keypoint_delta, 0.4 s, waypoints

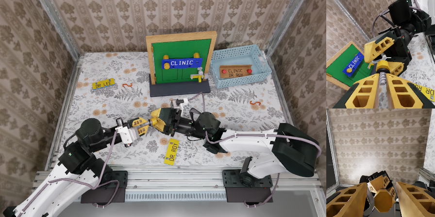R -54 663 340, -96 -16 24, -16 99 2, 44. L -84 659 313, 89 13 43, 31 52 -80, 10. Camera 950, -3 87 49, 100 3 0

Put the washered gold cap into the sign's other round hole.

R502503532496497412495506410 L500500500497495508503505492
